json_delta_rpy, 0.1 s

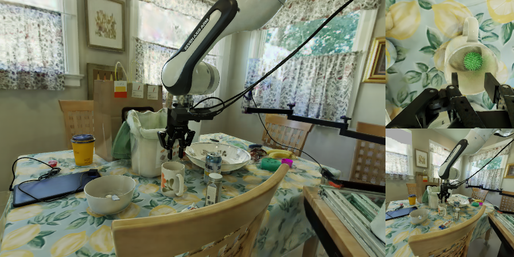R 582 -213 137, 0 -1 -100, 75 67 0, 38. Camera 424 453 384, 15 -97 -21, -98 -17 7

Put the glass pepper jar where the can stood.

{"arm": {"position": {"x": -24.9, "y": 8.0, "z": -4.4}, "rotation": {"roll": 0.1, "pitch": 0.1, "yaw": 5.0}, "grip": 0.90}}
